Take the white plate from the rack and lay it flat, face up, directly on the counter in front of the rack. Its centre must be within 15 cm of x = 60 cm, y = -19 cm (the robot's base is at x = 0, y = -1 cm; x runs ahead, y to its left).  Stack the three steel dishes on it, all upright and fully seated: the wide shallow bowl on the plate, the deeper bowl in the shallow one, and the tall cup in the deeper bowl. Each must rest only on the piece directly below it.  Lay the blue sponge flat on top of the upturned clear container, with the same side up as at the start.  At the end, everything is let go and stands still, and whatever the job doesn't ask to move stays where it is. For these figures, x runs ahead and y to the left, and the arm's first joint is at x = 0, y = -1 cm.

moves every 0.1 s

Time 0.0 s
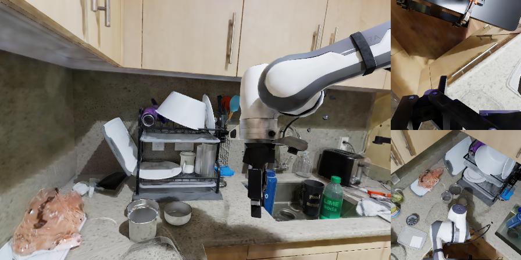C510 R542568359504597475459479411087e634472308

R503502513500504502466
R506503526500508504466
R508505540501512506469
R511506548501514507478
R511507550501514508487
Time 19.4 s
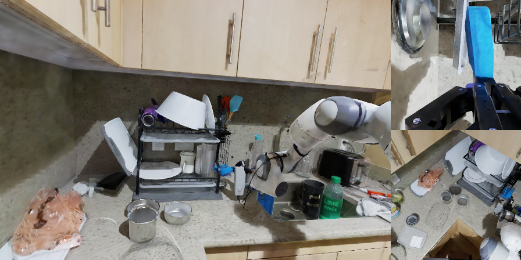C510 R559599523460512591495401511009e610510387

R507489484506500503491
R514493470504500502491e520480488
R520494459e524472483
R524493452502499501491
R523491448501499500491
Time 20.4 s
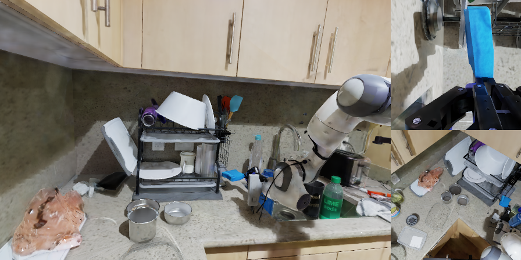C510 R569598501460510591496400509009e617497377

R510489460502496501491e515479479
R506488457502495501491e514479477
R505489451501494502491
R494489450501491501491
R482487451501487502491
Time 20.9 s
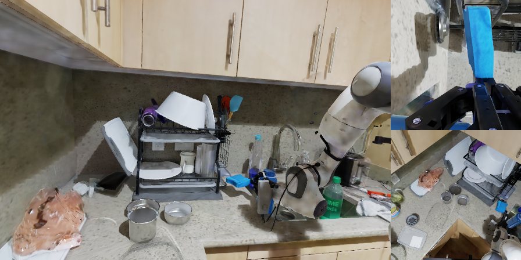C510 R573599486455512589494401510009e621490371

R471485454502484502491
R475485466502487503491
R472486469501487503491
R469487469501485503491
R463488466501483503491
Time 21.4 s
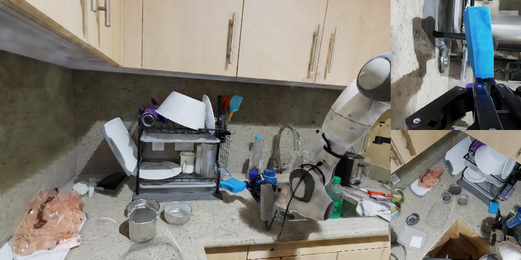C510 R562598471439513578491401509009e620486366

R470488473501486503491
R469488473501486503491
R467488471501485503491
R462487467501483503491
R468488474501486503491
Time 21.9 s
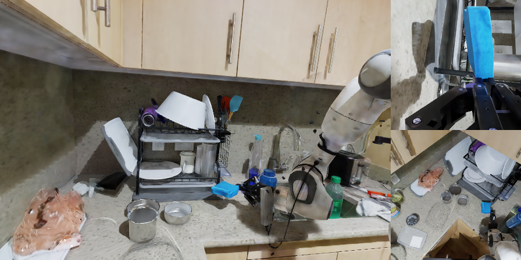C510 R552597462427513567489401508009e619485364

R467487473500486503491
R465487471500485503491
R461487466500483503491
R468488473500486503491
R467488472500485503491
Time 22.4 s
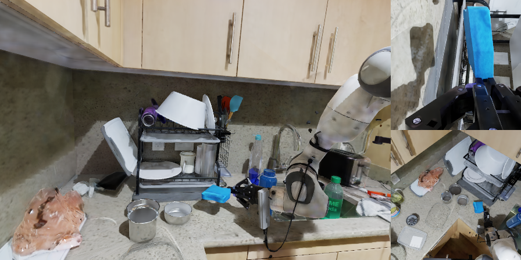C510 R541597452417514554487401506009e617484363

R466487470500484502491
R462487467500482502491e490496494
R468487473500486503491
R467487472499486503491
R467487470499485502491
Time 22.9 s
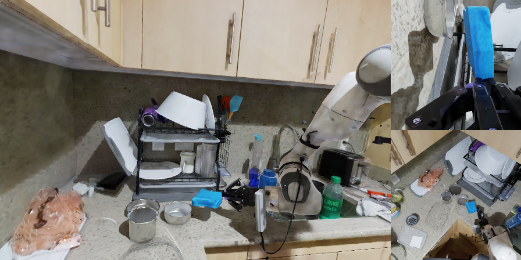C510 R528596440408515537485401504009e614483362

R465487467499484502491
R471486474499487502491
R470485472499487501491
R470484468499487500491
R467484464499486499491
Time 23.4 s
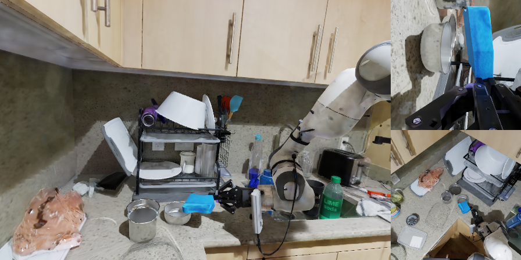C510 R519595431404517523484401503009e611483361

R473486469499489499491
R475487466499490497491
R476487463498490496491
R475486458498490494491
R479486464499491495491
